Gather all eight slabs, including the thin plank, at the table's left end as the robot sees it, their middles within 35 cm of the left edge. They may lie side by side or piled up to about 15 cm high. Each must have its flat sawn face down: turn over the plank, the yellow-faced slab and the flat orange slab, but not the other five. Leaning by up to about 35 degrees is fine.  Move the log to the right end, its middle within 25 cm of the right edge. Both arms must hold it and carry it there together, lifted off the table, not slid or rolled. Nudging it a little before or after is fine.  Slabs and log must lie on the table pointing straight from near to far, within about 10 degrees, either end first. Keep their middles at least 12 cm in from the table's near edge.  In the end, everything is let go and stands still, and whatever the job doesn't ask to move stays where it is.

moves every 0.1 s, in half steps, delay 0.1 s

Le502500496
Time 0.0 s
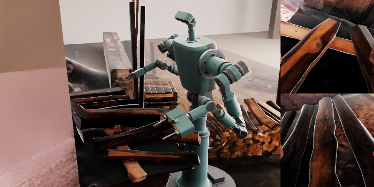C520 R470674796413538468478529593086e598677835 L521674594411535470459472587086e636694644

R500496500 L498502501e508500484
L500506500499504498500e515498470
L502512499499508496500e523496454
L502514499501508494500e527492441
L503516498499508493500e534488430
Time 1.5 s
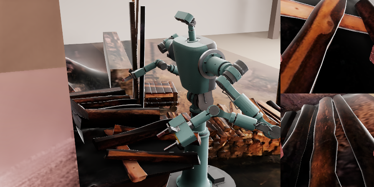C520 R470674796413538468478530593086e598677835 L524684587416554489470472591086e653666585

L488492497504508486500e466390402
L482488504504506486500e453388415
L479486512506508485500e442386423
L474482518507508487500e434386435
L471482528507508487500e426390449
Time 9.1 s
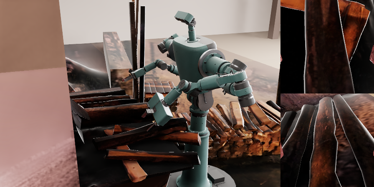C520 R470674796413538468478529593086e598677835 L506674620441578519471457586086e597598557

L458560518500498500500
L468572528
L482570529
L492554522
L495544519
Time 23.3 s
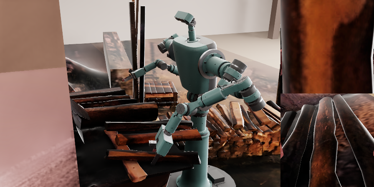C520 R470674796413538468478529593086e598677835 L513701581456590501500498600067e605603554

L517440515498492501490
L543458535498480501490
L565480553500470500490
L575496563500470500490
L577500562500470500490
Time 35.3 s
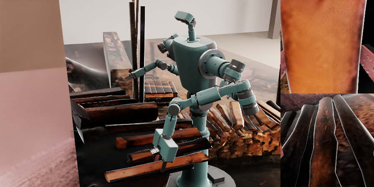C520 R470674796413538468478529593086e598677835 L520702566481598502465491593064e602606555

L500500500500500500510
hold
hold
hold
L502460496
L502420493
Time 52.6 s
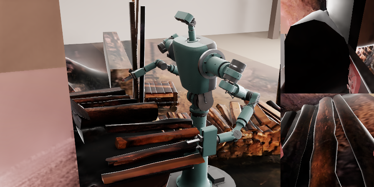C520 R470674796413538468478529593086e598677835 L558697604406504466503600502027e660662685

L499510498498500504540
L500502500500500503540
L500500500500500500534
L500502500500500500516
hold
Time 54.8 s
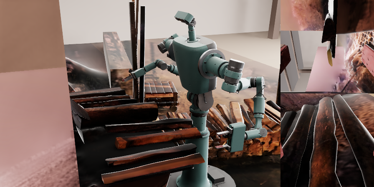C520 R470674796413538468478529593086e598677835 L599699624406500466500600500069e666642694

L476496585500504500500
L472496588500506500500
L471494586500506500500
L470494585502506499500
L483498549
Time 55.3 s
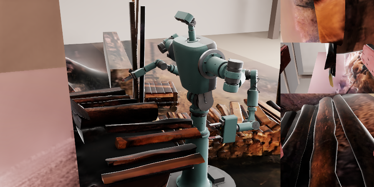C520 R470674796413538468478529593086e598677835 L592697647404500471500600500069e659634703

L497500510
hold
hold
L477502493
L453500489
L449498487
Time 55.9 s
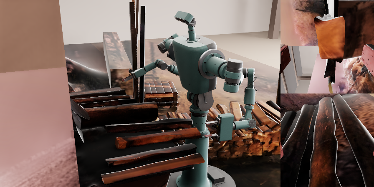C520 R470674796413538468478529593086e598677835 L588697649404501472501600500069e656633705

L456500486e506508495
L456500486e514508492
L459500489
L457500488
L456500486
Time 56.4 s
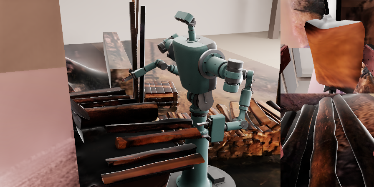C520 R470674796413538468478529593086e598677835 L576697646404501472501600500069e655635705

L477500493500500500460e509508493
L494500499500500500460e515500493
L501500502500500500460
L500498500500500500464
L500498500500500500465
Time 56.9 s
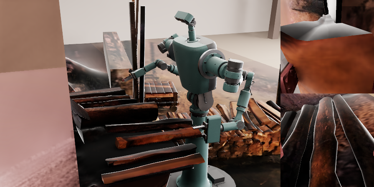C520 R470674796413538468478529593086e598677835 L571698645404501472501600500036e655637705

L500500500500500500465
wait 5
L500490500
L500482500502500496490
L499468498519498495490
L498456497536498497490e533436500
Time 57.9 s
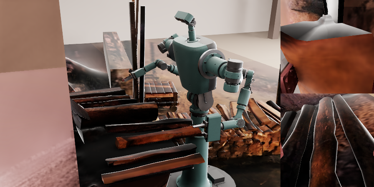C520 R470674796413538468478529593086e598677835 L571695645404504472503600504036e656633705

L499450496538496496490e547426491
L495444494538496496490
L494454492550494502490
L490462490560492509490
L487478487564490513490
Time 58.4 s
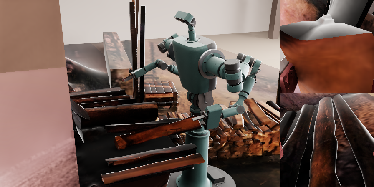C520 R470674796413538468478529593086e598677835 L569682642405515471501590544036e664617704

L483490485565488518490
L482496484566488522490
L481502482566488522490e545532454
L478500482566488522490
L478500482566488522490
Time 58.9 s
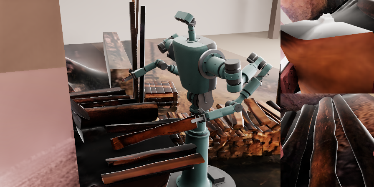C520 R470674796413538468478529593086e598677835 L564680638406516470480544587036e675620694

L477500480566488522490
L477498480563488522490
L475498479563488522490
L477498477566488522490
L478500479566488522490
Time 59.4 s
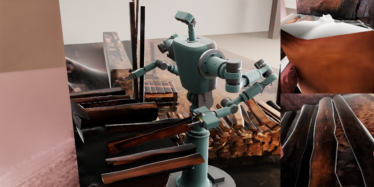C520 R470674796413538468478529593086e598677835 L558680632407516468465480592036e681630685

L477500480566488522490
L479498483566488522490
L482498484567488521490
L483502485566488522490
L483504485566488522490
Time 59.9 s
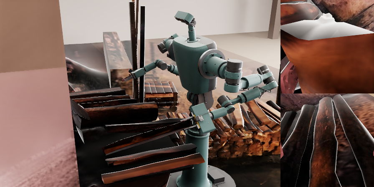C520 R470674796413538468478529593086e598677835 L553680627407517466466424555036e681640681

L487520490557490524490
L488534491548490526490
L492548493535494526490
L495556494528496526490
L496556495524498524490
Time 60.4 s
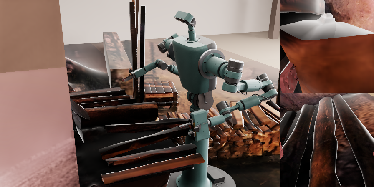C520 R470674796413538468478529593086e598677835 L550688624407510465485402511037e680650674

L496550498520500522490
L497536500510500515490
L498526501501500507490
L498512501500500503534
L498504501498500501534
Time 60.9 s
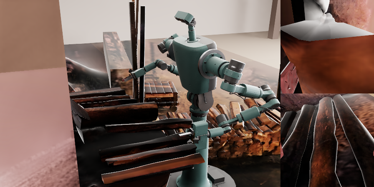C520 R470674796413538468478529593086e598677835 L550698624406501465499400499040e680659663

L500500500500500500526
L500500500500502500508
hold
Le498498507
Le497498510
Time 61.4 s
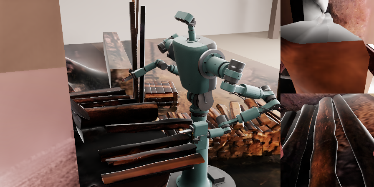C520 R470674796413538468478529593086e598677835 L550698624406500465500400500069e680660662

hold
hold
hold
hold
R485494494485506481500 L544500517
R472488487470510465500 L589500532
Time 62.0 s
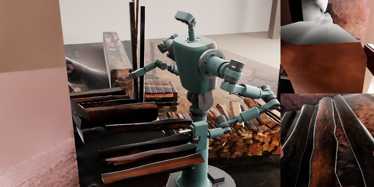C520 R469674796414540468481532593086e593679834 L552698624406500465500400500069e681658661

R465476484467512465500e295586488 L591482528492514496517
R463478486469512464500e281558487 L574462513481530495517
R466478486469510464500 L546444497472542494505
R464476487467512462500 L523432487468552492500
R464478487467512462500 L510430480464552493500
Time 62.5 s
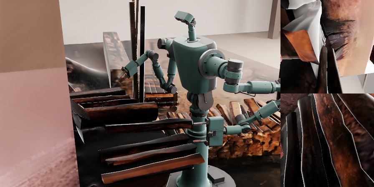C520 R461670792429558461508562578086e545694828 L569688626401499488499401516086e694638639

R464480487469514464500 L505434478463552491500
R467486490470520465500 L485452461458546485500
R467488493468524466500 L464464447453538479500
R470494498471528469500 L445484436451526477500
R471498502472534471500 L430498428450518478500
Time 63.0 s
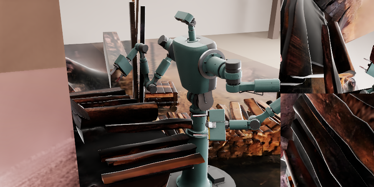C520 R452667790442568454544573552086e514689816 L564674615405517526499415553086e691618604

R474504505476538473500 L423502425451514480500
R475506507480540475500 L425504427451512480500
R475506510480542475500 L414502436448514485500
R475506510479542476500 L408504448447516488500
R475506507479542476500 L398504468448518495500
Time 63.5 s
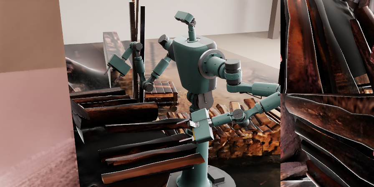C520 R445668792444573460575565513086e507685807 L543675595414546522496450586086e673615579

R475506507480542475500 L396506488448518502500
R476506509480542475500 L395510509451518503500
R476506509479540476500 L399510524456516502500
R473510508479542476500 L431514564475508491500
R472512507480542478500e485486491 L460510595490500485500
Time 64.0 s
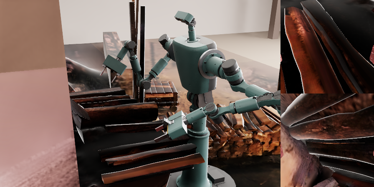C520 R439670794447579468584543469086e502680799 L516677595417555512509493599086e642621560

R468516505480544480500e491492495 L480506607499498483500
R465520507481544482500 L494506609505494481500
R461526505482544484500 L499506608507492479500
R456530502482548486500 L498506611507494479500
R454534500482548486500 L499506612507494479500
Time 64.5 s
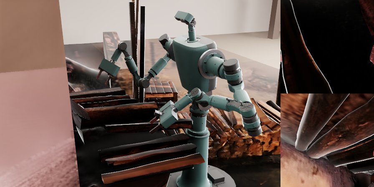C520 R429676796449583475567519428086e501677794 L513680623428569509503490599086e607632558

R454536500482546486500e503500495 L499506612507494479500
R454536500483548488500e502500499 L499504612505494481500
R454536500483548488500 L499504612505494481500
R474520500489526493500 L501506614507494479500
R494502499 L501506611507494479500
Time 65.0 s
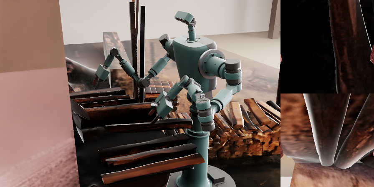C520 R417685796450585483531499405086e501677791 L513682653443582509492484598086e566632573

Re501506514 L501502563504498489500
Re501506514 L499498518
hold
hold
hold
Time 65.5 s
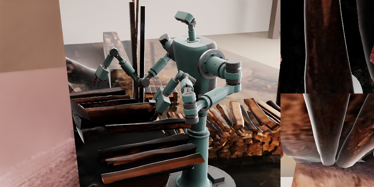C520 R417685796450585483530499405086e501676792 L513683665449585511490482598086e554630584

hold
R488528501504498489500 L487522506
R480556503509496475500 L477544513498498501500
R484558505506498482500 L487552513
R494554502502498493500 L495548509
R500544500e518522526 L499546508
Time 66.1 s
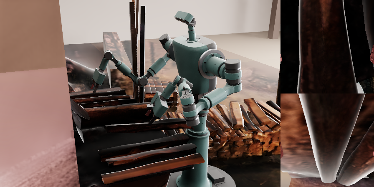C520 R414695796460591486532499405086e498676794 L510691666448585509489483598086e553634587

R500530500e517520528 L501540507
R500524503 L499532506
R501518502 L501522504
R500510500 L500510503
hold
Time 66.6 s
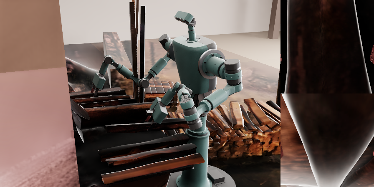C520 R414702797461591486532499405086e501679798 L510700668449585509489483598086e554639588

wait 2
R500502500
R500506500
R500504500
R500504500
R500506500e505508516
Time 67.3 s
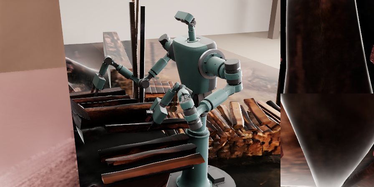C520 R414703796461591486532499405086e502679798 L510700668449585509489483598086e554639588

R500508500e506508518
R501508502
R500500500
R500500500
hold
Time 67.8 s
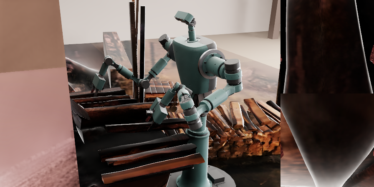C520 R413703796460591486532499405086e502680800 L510700668449585509489483598086e554639588

hold
R503498500
R503496500
R500498500500502500460 L500500500502500499460
R500500500500502500460 L502500499500500500460
R500500500500500500460 L500500500500500500460
R500500500500500500460 L500500500500500500460
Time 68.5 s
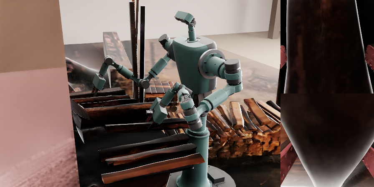C520 R414703796461591486532499405057e502680800 L510700668449585509489482598076e554639588

R500500500500500500460 L500500500500500500460
R500500500500500500460
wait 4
R501486502498500501490 L500498500
R500472503496500501490 L500496500
R497446502484504505490 L500494500
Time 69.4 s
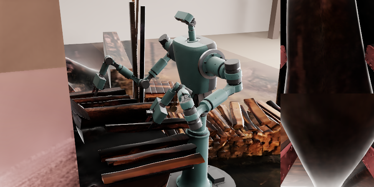C520 R415702797461591485532498405057e502680800 L510700668449585509489482598076e554639588

R494424505472506509490 L500492500
R498422491472524509490e488488494 L500490500
R503430478478542507490e503494475 L497488500
R509438460483544508490 L497482500
R512446450485548507490 L499476498
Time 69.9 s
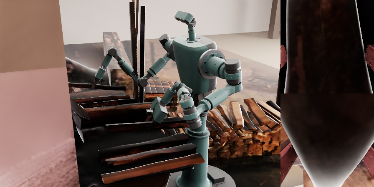C520 R415684794450584478510480403057e499677796 L510698668450586509488482598075e554637587

R526454429491536502490 L495480491
R538462412497522500490 L489486483500498500490
R543472405502508499490e526488452 L487490477500494500490
R546480403505498496490e523488459 L486492473
R547484404503496495490 L486494470498496501490
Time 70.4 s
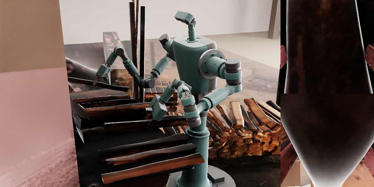C520 R423674773446583487486476404057e506673780 L509694664450586508486482597075e554634585

R547484404503496495490 L486496470498494501490
R547482402505496493490 L486498470
R544482404505496493490 L486498470501496502490
R549484403505494496490 L486498470501494502490
R553486405505494496490 L485498471500494500490
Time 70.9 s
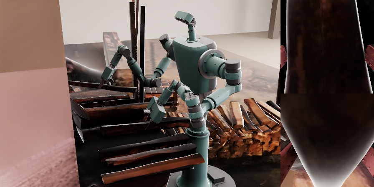C520 R436670748451586489488481403057e513668767 L506694656449586506481482597075e558632580

R559492410502490496490 L485498471500496500490
R563496412502486496490 L486496470498496501490
R567498414502486499490 L486498470498494501490
R571500419502484499490 L485498471
R572502420500482497490 L485498471500496500490
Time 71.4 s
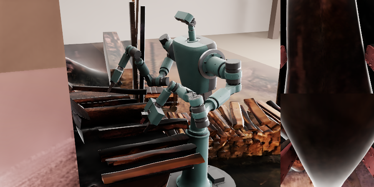C520 R452668724455588486499483401057e523663757 L502694648449586503477483596075e562631576

R571502419500484497490 L486498470500494500490
R571502419502484499490 L488498471501494502490
R572502417500482500490e533492487 L486498470
R543502454500490500490e506500501 L491498482e508500494
R541502455502490499490 L491496482498496501490
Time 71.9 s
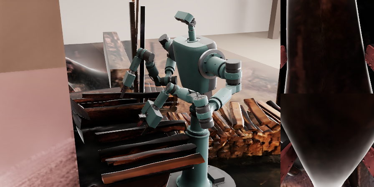C520 R471669704459589480513484402057e534661752 L499694641449586501473482595075e566630573

R530500466500492500490e500496497 L493498488e502500499
R510498487e483504508 L498498497e500500500
R530502466502494499490 L493498488500498500490
R531500465502494499490e499494496 L493498488e505498496
R543498451500488500490 L491498482500498500490
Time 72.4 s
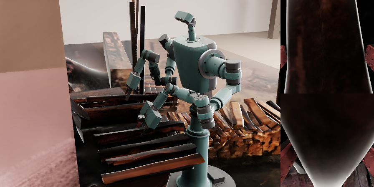C520 R479669695461589478519484403057e534660752 L498694638449586500470482594075e567629572

R527500466500492500490e500494497 L493498488e506498495
R512498486e485500504 L496496495e502500499
R531502465500494500490 L493496488500498500490
R531502465500492500490e501492494 L494498487e505498496
R511498489e482498504 L496498495e502500499
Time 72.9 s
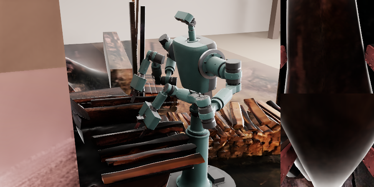C520 R486670687463589475525484404057e534658751 L496694635449586499469482593075e568629571

R528502468502494499490 L493498488498498501490
R527502466e499488493 L493498488e505498496
R543502451500490500490 L492498483501498502490
R530502466500494500490e499488493 L493498488e506498495
R511498489e484496502 L496498495e500498500
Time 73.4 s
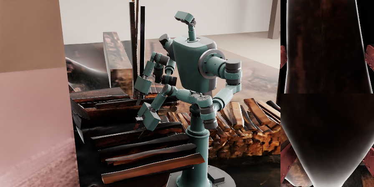C520 R494670678465590474530484406057e534655749 L495694631449586498467482593075e569629570

R521514471504498502490 L495498491498498501490
R522516470e502488493 L497498492e500500500
R510506490e487496500 Le500500500
R521516471504498502490 L494500492
R521516471e503484490 L494500492e503498498
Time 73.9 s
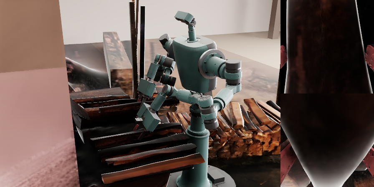C520 R498673673465591476532487406057e532653748 L494694630449586497466483592075e570629569

R510504490e489492499 L498500497e500500500
R512528480504502502490 L500514500
R512528480e503490495 L500512500e501508502
R507508492e490494500 L500504500e498502501
R511526479504500502490 L497514500
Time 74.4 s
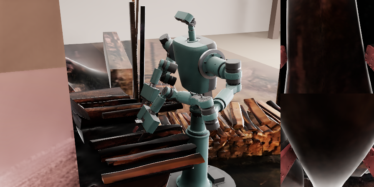C520 R502678668465591478532490406057e533650746 L494697629449586497466483593075e571630569

R515556470 L497522500
R509538485e509500498 L500512500e500508503
R507538489501502502490 L498508501
R504528492e500500500 L498506501e500506503
R504540492
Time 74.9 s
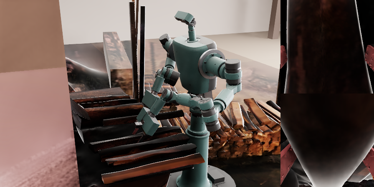C520 R505688663463591481531493405057e535649746 L494700629448585497466483592075e571632569

R504560489
R503556495
R499542498
R499528498
R500520500
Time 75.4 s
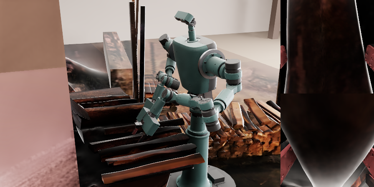C520 R505701662463591481531493405057e536652747 L494700629448585497466483593075e571632569

R500510500
hold
hold
hold
R502500499500500500514 L500500500500498500514
